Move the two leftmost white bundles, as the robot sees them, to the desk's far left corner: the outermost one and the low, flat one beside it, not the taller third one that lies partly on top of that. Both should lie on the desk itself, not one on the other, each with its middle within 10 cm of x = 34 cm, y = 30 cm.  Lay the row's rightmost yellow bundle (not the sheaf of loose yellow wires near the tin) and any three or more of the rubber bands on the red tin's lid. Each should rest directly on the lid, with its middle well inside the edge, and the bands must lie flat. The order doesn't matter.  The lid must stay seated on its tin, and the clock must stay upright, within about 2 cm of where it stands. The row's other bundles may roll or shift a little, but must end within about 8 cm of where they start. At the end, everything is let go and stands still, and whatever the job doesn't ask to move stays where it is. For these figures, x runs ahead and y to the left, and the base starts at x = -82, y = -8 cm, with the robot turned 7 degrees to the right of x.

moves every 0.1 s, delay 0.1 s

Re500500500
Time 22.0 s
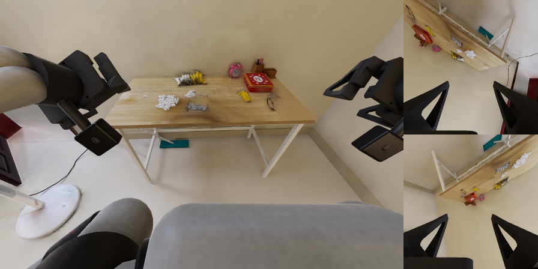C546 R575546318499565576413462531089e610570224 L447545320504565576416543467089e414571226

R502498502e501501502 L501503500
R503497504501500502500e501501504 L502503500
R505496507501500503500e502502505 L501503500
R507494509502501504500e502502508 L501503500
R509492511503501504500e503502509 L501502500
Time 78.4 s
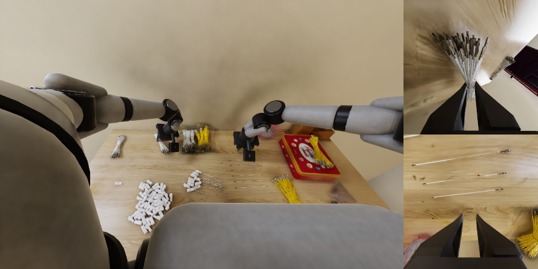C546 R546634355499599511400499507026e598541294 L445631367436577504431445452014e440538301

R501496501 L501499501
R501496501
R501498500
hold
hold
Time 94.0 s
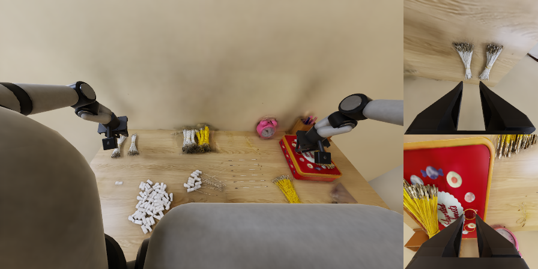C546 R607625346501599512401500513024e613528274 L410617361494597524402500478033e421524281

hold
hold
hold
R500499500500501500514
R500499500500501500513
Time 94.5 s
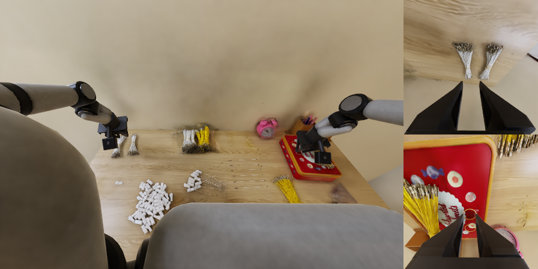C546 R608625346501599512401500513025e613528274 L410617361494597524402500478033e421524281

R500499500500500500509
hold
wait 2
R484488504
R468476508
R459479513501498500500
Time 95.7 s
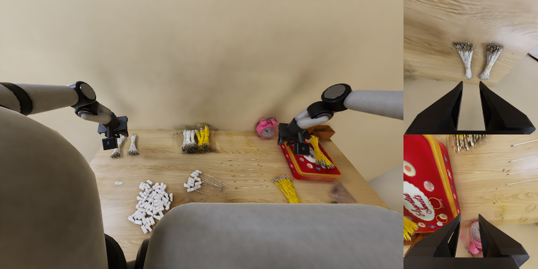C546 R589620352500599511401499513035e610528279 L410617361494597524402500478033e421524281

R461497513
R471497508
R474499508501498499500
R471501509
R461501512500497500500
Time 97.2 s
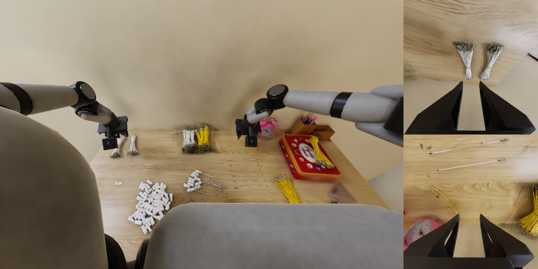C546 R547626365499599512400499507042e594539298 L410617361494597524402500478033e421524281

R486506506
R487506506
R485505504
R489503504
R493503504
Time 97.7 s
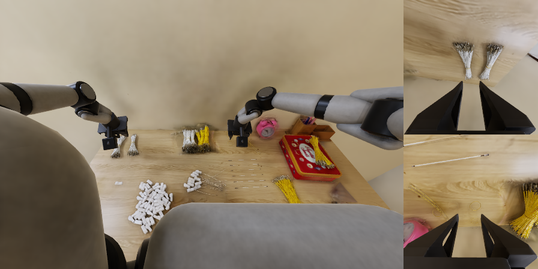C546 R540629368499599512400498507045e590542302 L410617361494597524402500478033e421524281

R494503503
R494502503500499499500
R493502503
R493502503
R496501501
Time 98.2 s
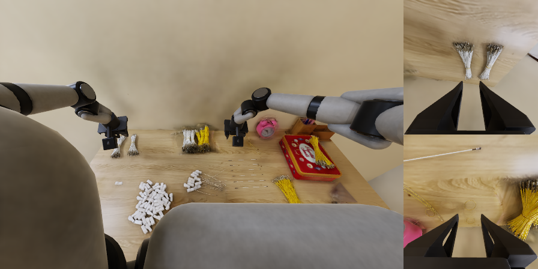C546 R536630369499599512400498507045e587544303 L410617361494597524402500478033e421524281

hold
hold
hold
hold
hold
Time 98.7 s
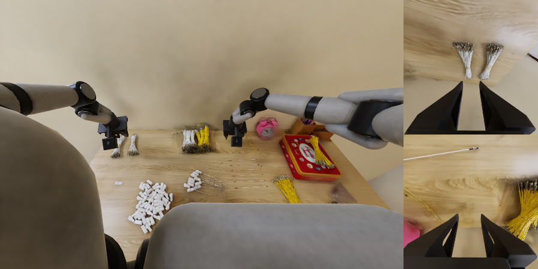C546 R536630369499599512400499507045e586545304 L410617361494597524402500478033e421524281

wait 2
R502511500
R503520500501500499500
R502519498
R497511498
R496507500
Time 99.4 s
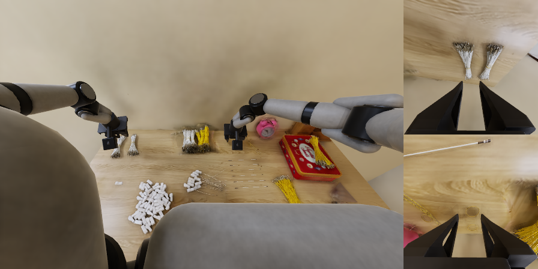C546 R538636370502599512400502507045e586548304 L410617361494597524402500478033e421524281

R496506499
R496505499
R497503500
R497503500
R497502499500499502495
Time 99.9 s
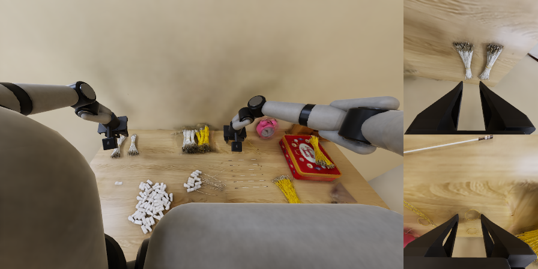C546 R538638370502599512400502506045e585549304 L410617361494597524402500478033e421524281

R498502499500499501495
R499502498499500501490
R500502498499500501490
R499502498499500501490
R498501498500500501490
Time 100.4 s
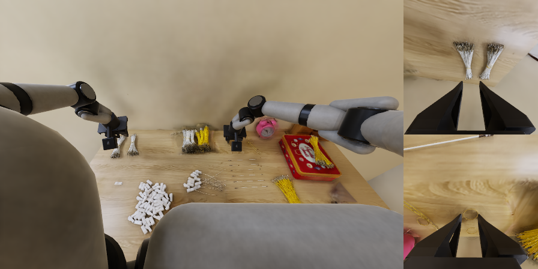C546 R538638370502599513400501506032e585549304 L410617361494597524402500478033e421524281

R497501498500500501490
R497500499500500501490
R497501499500500501495
R497501499500500501495
R496488499500500501495
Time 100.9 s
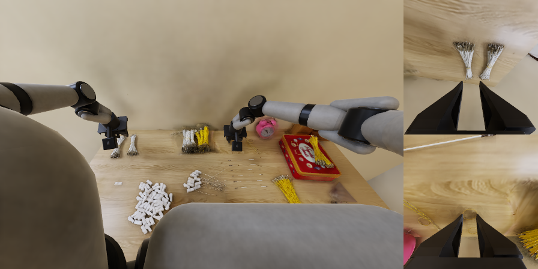C546 R538638370502599513400501506027e585549304 L410617361494597524402500478033e421524281

R496475499500500501505
R496478499
R503486504
R503495501
R501496500
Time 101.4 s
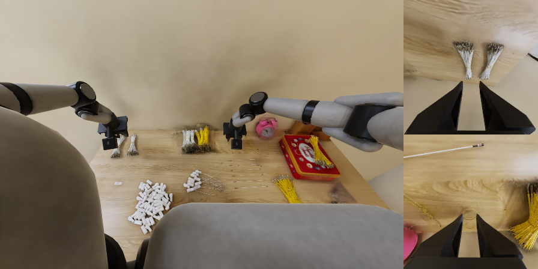C546 R536634369500599512400499506027e586547304 L410617361494597524402500478033e421524281

R500496500
R500497500
R499497500
R500497501
R500498501
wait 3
R513493494
R525486488
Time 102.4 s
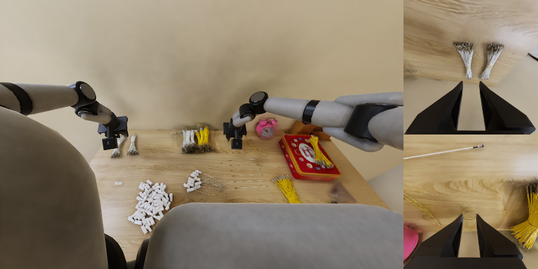C546 R537633369500599512400499506027e587546303 L410617361494597524402500478033e421524281

R533484487500502500500
R534485487
R530485485
R529485485
R531486486500502501500
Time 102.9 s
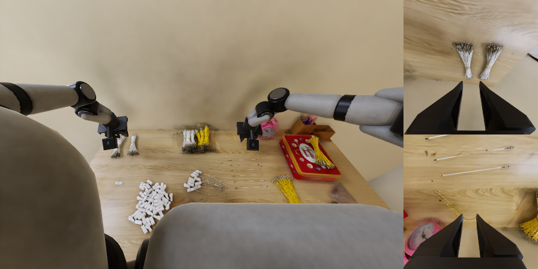C546 R552626362502599512400501507027e597538295 L410617361494597524402500478033e421524281

R532488484
R530490483
R532492482500501501500
R532493482
R533495482
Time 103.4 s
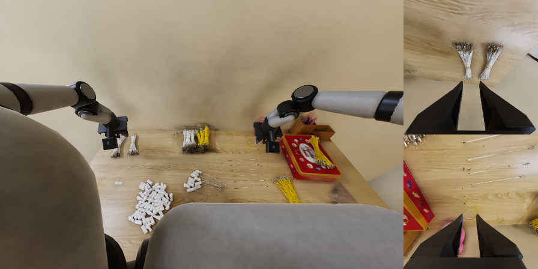C546 R567621354501599512401500510027e606530285 L410617361494597524402500478033e421524281

R533497483500501500500
R531498482
R531499481
R532499481500501500500
R532499481
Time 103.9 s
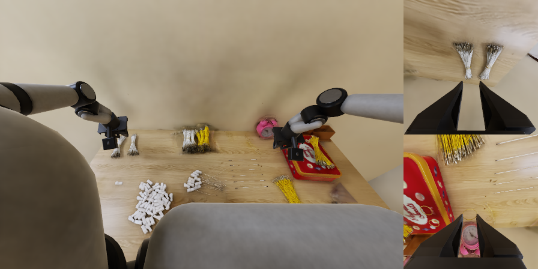C546 R583620346502599513401500512027e611525275 L410617361494597524402500478033e421524281

R531500481
R531501481499501501500
R527503482
R524504485
R519504487
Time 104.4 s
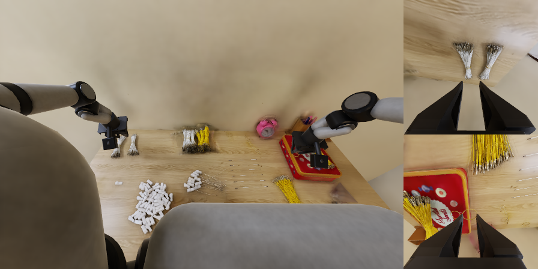C546 R598619339502599514401500513027e614521267 L410617361494597524402500478033e421524281

R514508489
R512510492
R510511494
R508509496499501501500
R507507497
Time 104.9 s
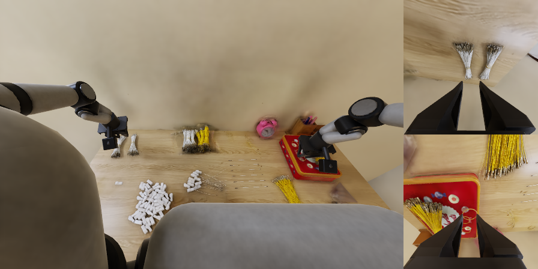C546 R604621336502599513401500512027e614521265 L410617361494597524402500478033e421524281

R507507496
R507507496
R508507497
R505506498
R502504498
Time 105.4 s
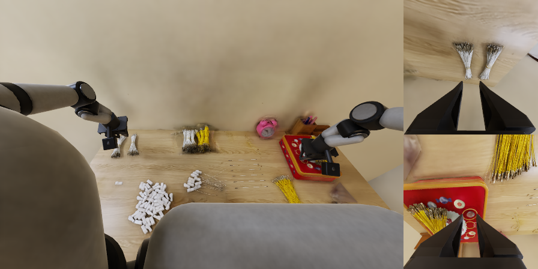C546 R606624335502599512401500513027e615522265 L410617361494597524402500478033e421524281

R500503498
R500502499
hold
R500502499
hold
hold
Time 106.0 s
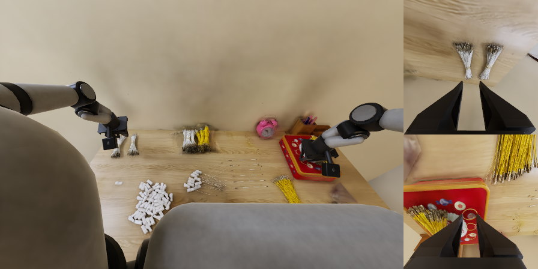C546 R607625334501599512401500513027e615523265 L410617361494597524402500478033e421524281

hold
hold
R500499500500501500514
R500499500500501500513
R500499500500500499509
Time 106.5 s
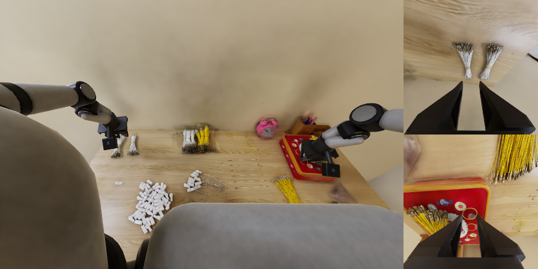C546 R607625334501599512401500513034e615522265 L410617361494597524402500478033e421524281

hold
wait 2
R500475497
R500452494
R502440483
R504442474
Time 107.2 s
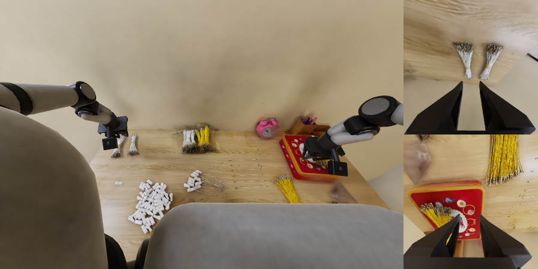C546 R606616331501599511401499513038e614518261 L410617361494597524402500478033e421524281

R503467479
R503489490
hold
hold
hold
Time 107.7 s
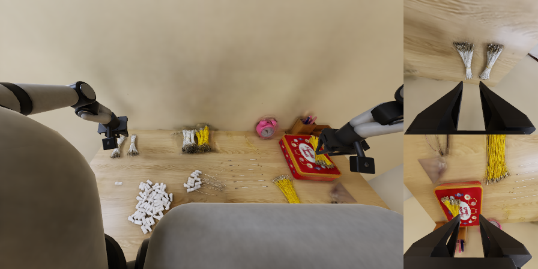C546 R608603326502599514401500514038e613511251 L410617361494597524402500478033e421524281

hold
hold
hold
hold
hold
hold
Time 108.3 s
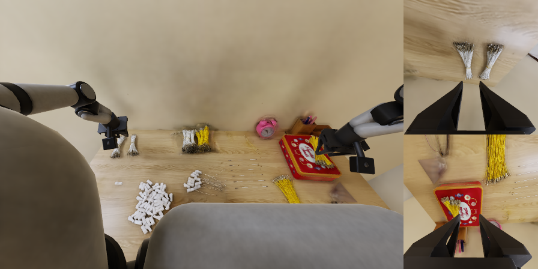C546 R607603326502599513401500514038e613511251 L410617361494597524402500478033e421524281

hold
hold
hold
hold
hold
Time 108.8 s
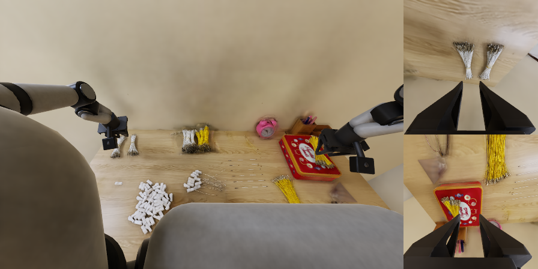C546 R607603326502599513401500514038e613511251 L410617361494597524402500478033e421524281

done
